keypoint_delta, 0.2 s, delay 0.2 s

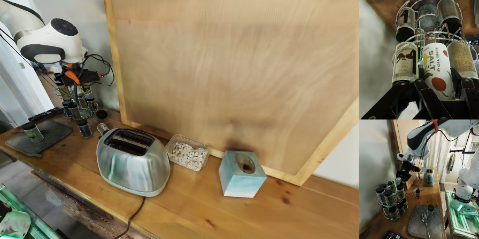R -523 317 718, -44 78 45, -72 0 -70, 41. Camera 542, 4 58 82, 100 -7 0

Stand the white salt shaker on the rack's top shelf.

R499515498473500473529501528
